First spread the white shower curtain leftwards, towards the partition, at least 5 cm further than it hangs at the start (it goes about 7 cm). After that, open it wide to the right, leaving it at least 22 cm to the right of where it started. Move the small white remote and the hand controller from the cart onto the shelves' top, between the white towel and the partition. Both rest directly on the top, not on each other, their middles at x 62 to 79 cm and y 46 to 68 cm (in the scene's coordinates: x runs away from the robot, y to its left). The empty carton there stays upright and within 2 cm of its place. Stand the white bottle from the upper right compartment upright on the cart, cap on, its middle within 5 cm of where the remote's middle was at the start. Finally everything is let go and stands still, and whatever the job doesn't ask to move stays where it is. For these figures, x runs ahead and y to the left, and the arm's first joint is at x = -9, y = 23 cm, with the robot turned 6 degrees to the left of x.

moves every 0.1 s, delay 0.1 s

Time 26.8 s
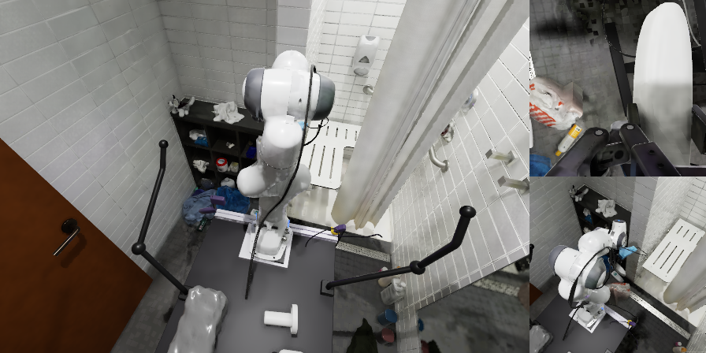C548 R522702457514592462459470414045e512572384

R461503602501456498490
R463503604501456498490
R464504606502456499490
R465504608502456499490
R467504609502456499490
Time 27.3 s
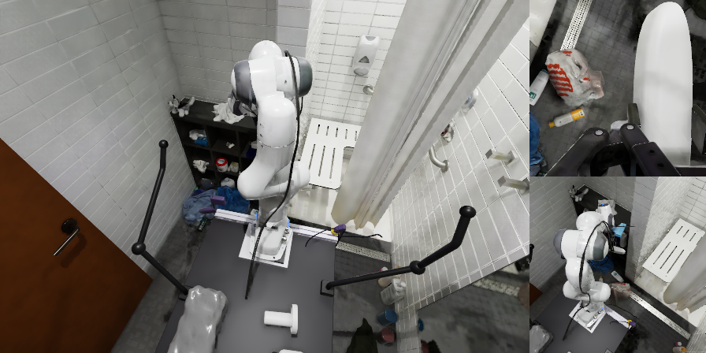C548 R503703491530593477510473404045e503575408

R470503611503457499490
R473503613503457499490
R480504616503458498490
R485504618503459497490
R493506620503460496490
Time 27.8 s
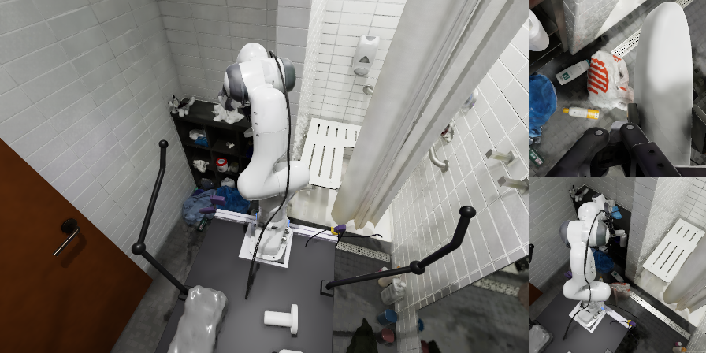C548 R490706527535594498558477422045e496586428

R499507622503462495490
R508512622503464495490
R513516622503466495490
R518524614503472495490
R521531606503478495490
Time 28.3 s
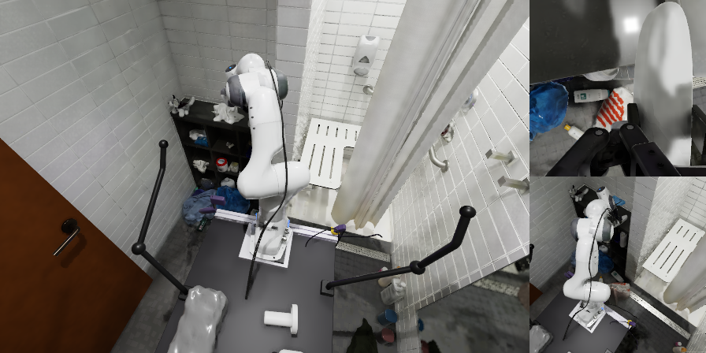C548 R488712565535592516586476454045e493605448

R519538586503485496490
R517541570503491497490
R513537551503495497490
R510530539502497497490
R508519529502498498490
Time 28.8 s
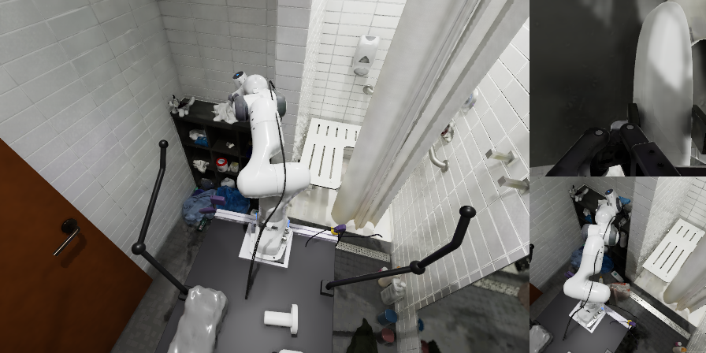C548 R494729587534591522591474467045e494632462

R506511523502498498490
R506506519502498499490
R506504515502498499490
R505502513
R505500511
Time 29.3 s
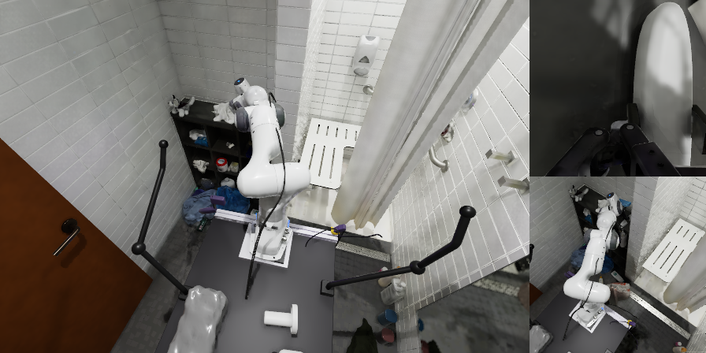C548 R494739592535591523591474467045e494646464

R504498509
R504498507
R504498506
R504498505
R504498505
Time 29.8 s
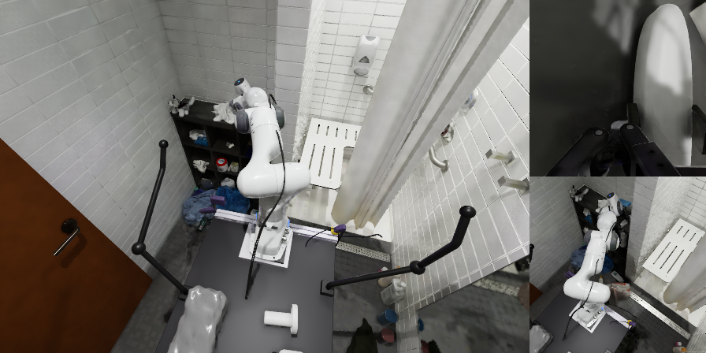C548 R494739593535591524591474466045e494648465

R504498505
R504498505
R504498504
R503498503
R503498502
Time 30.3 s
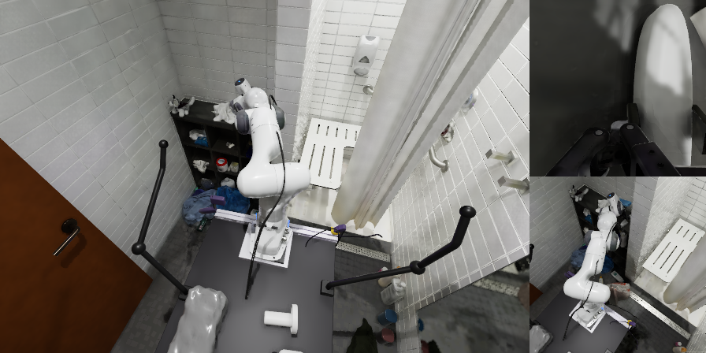C548 R495739594535591524591474467045e495649465

R502498501
R501498501
hold
hold
hold
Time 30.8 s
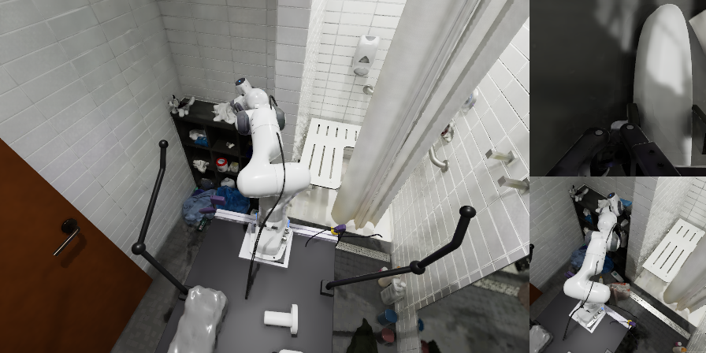C548 R495739594535591524591474468045e495650465

hold
hold
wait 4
R500498500500500500520
R500497500500500500520
R500497500500500500520
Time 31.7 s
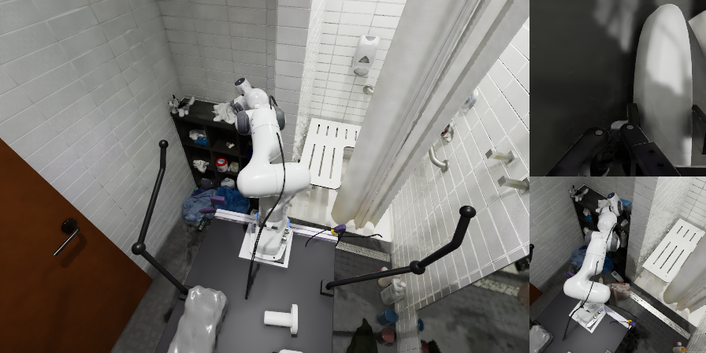C548 R495739594535590525591474468049e495650465

R500497499500500500512
R498493497
R496489495
R490475491
R485463486
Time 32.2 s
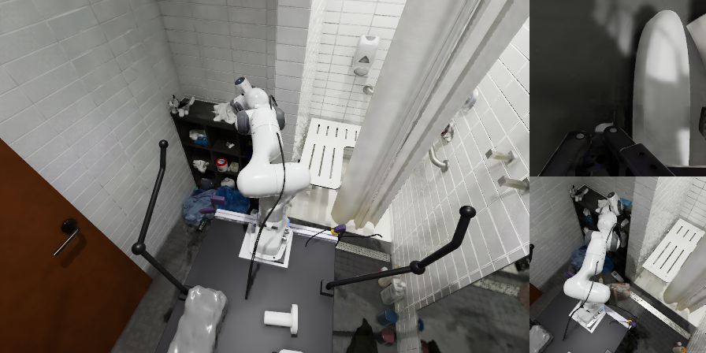C548 R495737595535590525591474468065e495649465

R483458482
R483458478
R488468477497502499500
R493479478497502499500
R497490481498502499500
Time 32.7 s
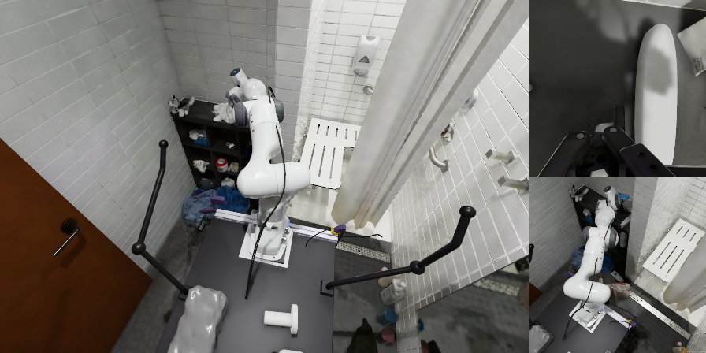C548 R489723594534590526592474469065e493638463

R500498485
R502501487
R501501489
R501500490
R501499491
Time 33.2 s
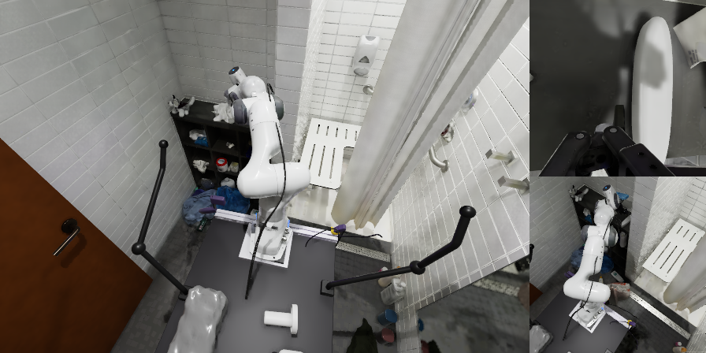C548 R489721592535590525591473469065e493635462

R501500491
R501504492
R501508493
R502509495
R502507498
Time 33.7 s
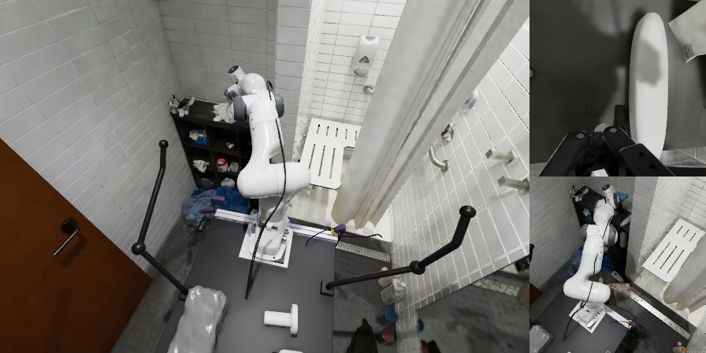C548 R488720590535590524591474468065e493631461

R502503501
R501500502
R500498503
R499499503
R499499502
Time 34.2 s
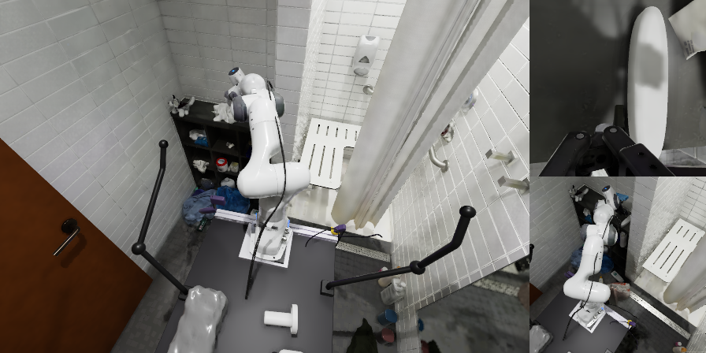C548 R489721589535590524591473468065e493631461

R499499502
R499499502
R500500502
R500500502
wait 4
R498497497
R496492493499501500500
R496485475498506501500
R497478457497510502500
R503476427495518503500
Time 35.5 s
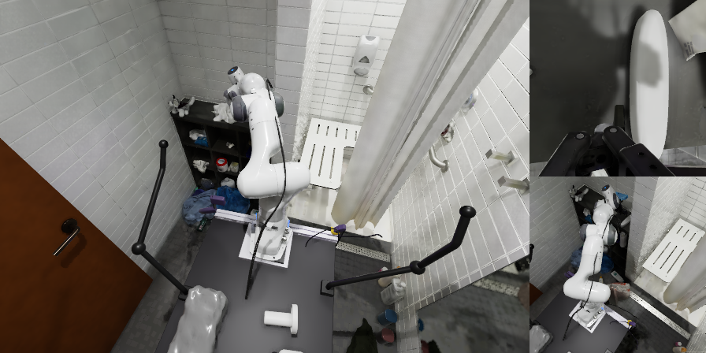C548 R488720589535590525590474466065e492628460

R509475403492523504500
R516479384490527505500
R521482373490529506500
R525486368490531507500
R527488366490532507500
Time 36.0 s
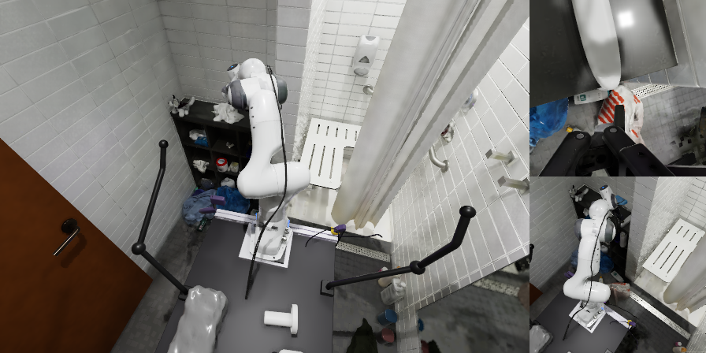C548 R491713563536593508578475443065e494607450

R531490367489533509500
R532491369489533510500
R535491373489534511500
R536491376489534511500
R537491379489535512500
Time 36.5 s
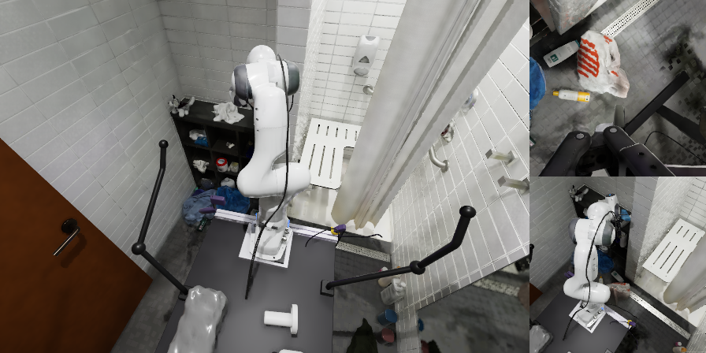C548 R502712522524595482551472419065e501588432

R537491381489535513500
R536492384490536514500
R536492386490537514500
R534492388491538514500
R533492389492539514500
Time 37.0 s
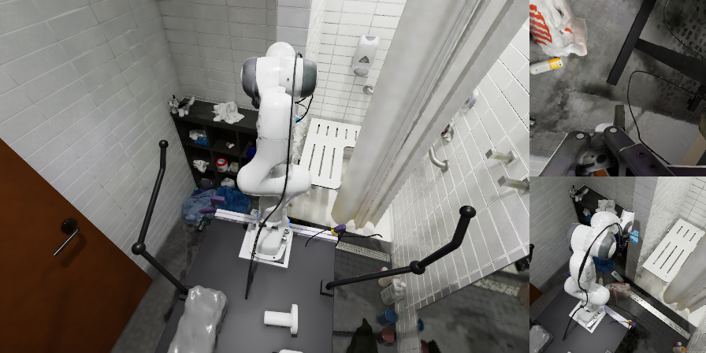C548 R519711484497593462516463408065e510577414

R530493391494540514500
R527493393496541514500
R523493394498543514500
R520493396499544514500
R516493397500545514500
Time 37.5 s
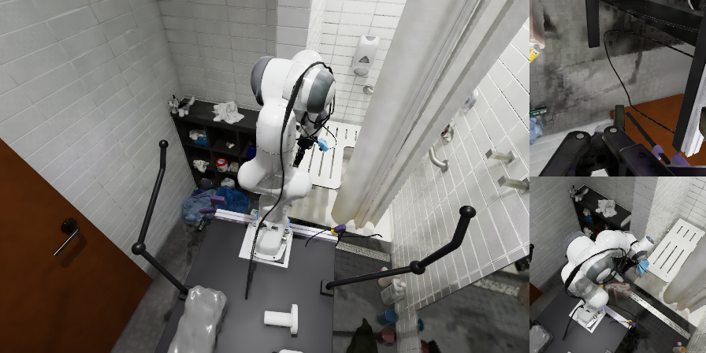C548 R536710446463586464476454415065e516573393

R512494400501546513500
R509494400501547511500
R506495401501547510500
R499495402501549507500
R495496404501550505500
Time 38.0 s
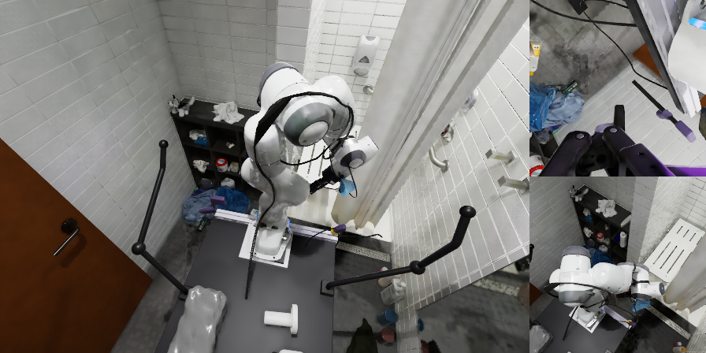C548 R546710406437577494439445443065e513573372

R486497407501551501500e432512462
R480497410502552498500e424514473
R472498413502553495500
R467498416501555492500
R461498419499555490500
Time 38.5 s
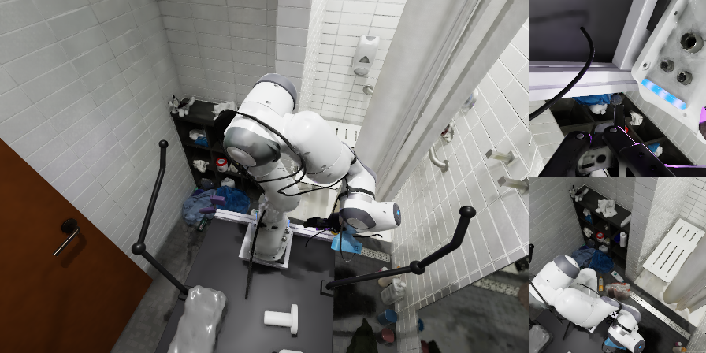C548 R542710367445576534417444494065e495576362

R459497420497556489500
R456497421494556488500
R454498421490556488500
R451500423486555488500e442523552
R449500425482555489500e449524557
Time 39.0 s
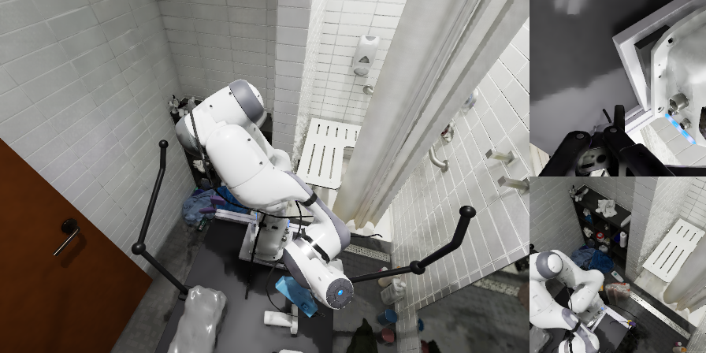C548 R524711334489584554430456556065e471581371

R450500430480554487500
R452500434479553486500
R458500443480547485500
R464501450482542485500
R474501460485534486500
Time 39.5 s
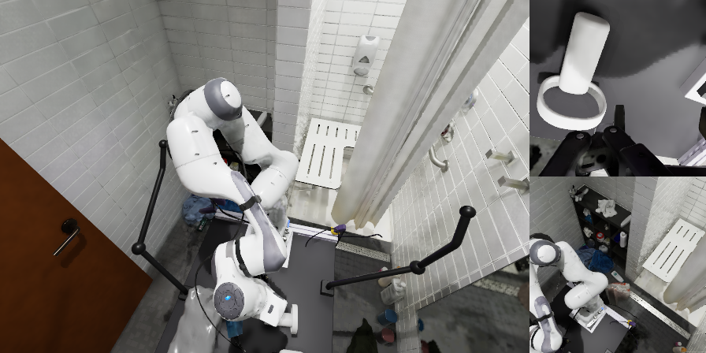C548 R502712307530592524479482596065e458588389

R482502467487528487500
R493502477490519490500
R500503484493513492500
R505501492495507494500
R508500496497504496500
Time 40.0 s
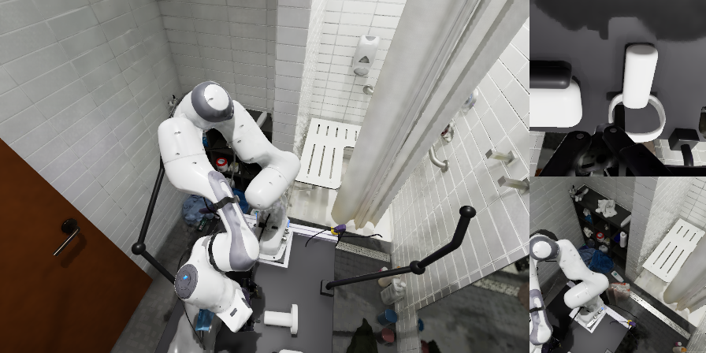C548 R493714297545590501508496600065e453594397

R510499499498502497500
R510499500498501497500
R510499500498501498500
R510499500498500498500
R509499501
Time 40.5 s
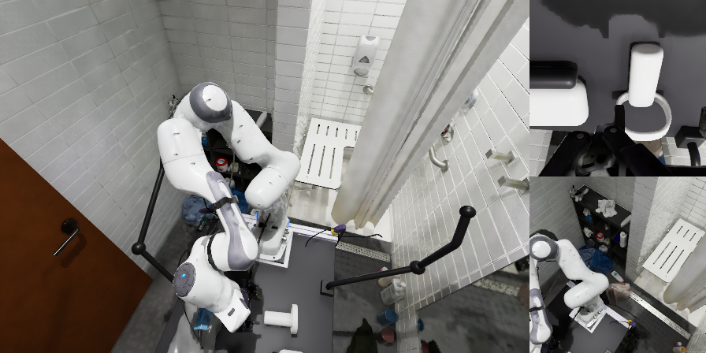C548 R494714296546589498510497599065e452595398

R506499501
R503499500
hold
hold
hold
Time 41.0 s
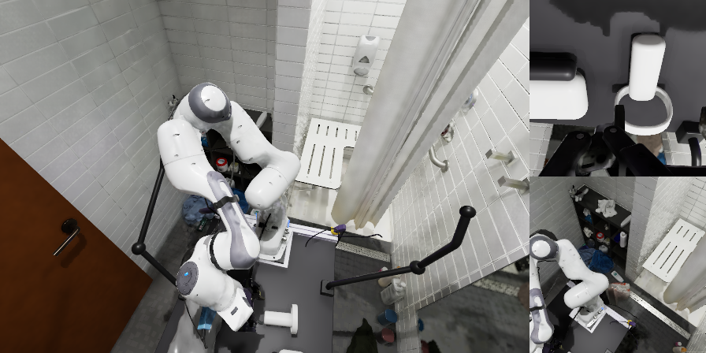C548 R496714296547588497510498600065e451595398

R498500501
R498500501
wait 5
R503506501
R506512501
R513528501
R519543501
R523554500501499503500
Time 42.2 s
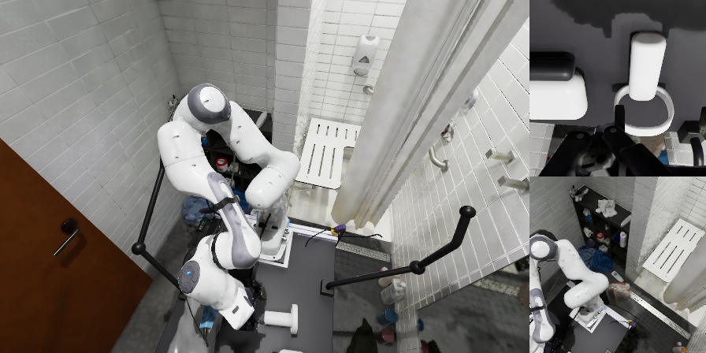C548 R498717296549587496511498599065e450596396

R525559500501499504500
R520553499501499505500
R515547498501499505500
R509537497501499505500
R504531497501499505500
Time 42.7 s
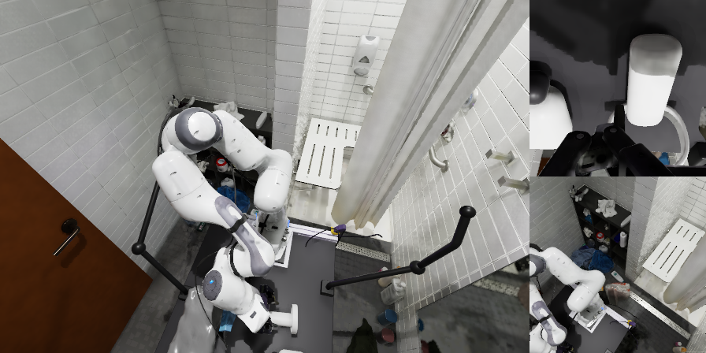C548 R509734297550587496510498599065e447598377

R501526496501499504500
R499524494501499504500e501508469
R497520493500499504500
R498517493500500503500
R498513493
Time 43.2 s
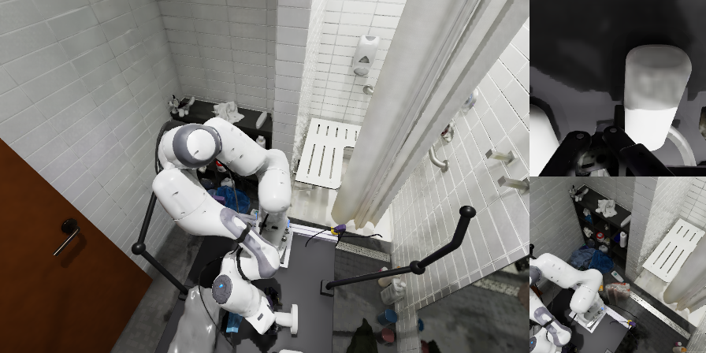C548 R512742298548588498510497599065e447600367

R497509493
R496507492
R495506492
R495505493
R496505493
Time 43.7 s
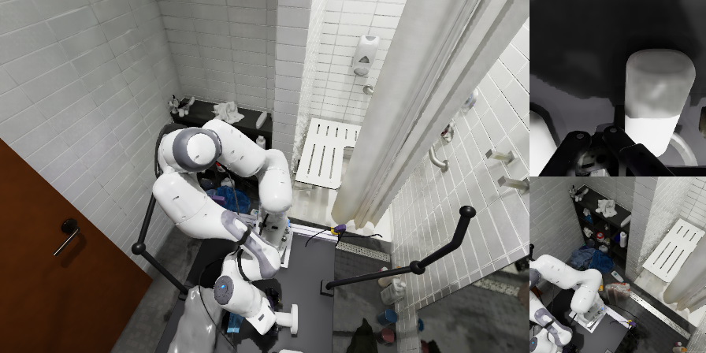C548 R512744298547588498510497599065e447601364

R497504494
R499503495
R500502497
hold
hold
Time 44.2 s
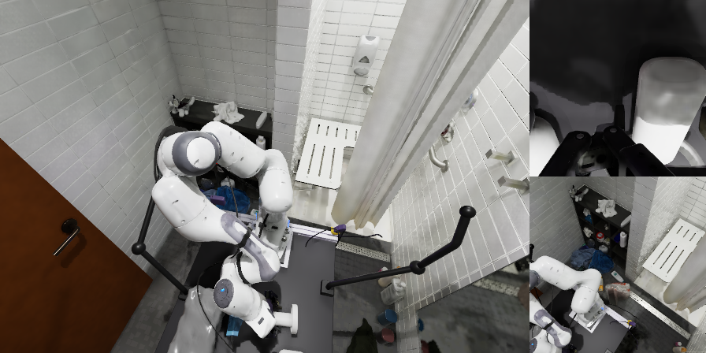C548 R512745296546589498510497599065e447602363

hold
hold
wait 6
R499499501500500500460
R499499501500500500460
R499499501500500500460
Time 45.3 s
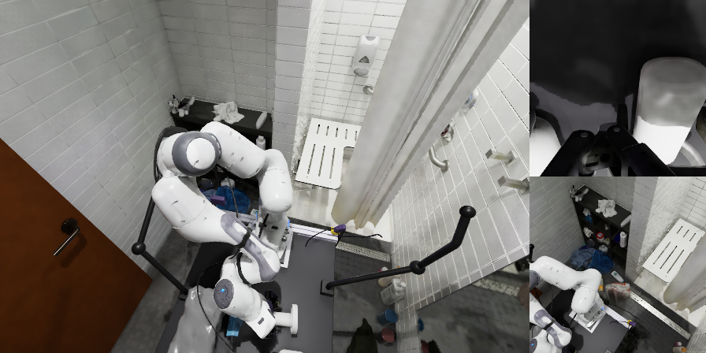C548 R512745296546589498510497599056e447602362

R499499501500500500460
R499499501500500500460
R499499501500500500460
R500499501500499500460
hold
